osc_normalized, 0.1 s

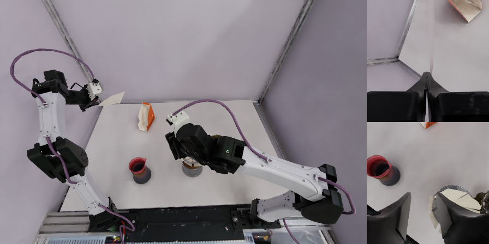R 211 29 292, 69 53 -49, 60 -80 -2, 40. L 457 413 288, 64 -43 -64, -77 -42 -49, 0. Camera -118 1 808, 65 0 -76, -2 -100 -1

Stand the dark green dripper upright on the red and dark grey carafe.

[0.033, -0.056, -0.004, -0.013, 0.013, 0.010, 0.07, 0.000, 0.000, 0.000, 0.000, 0.000, 0.000, 1.00]
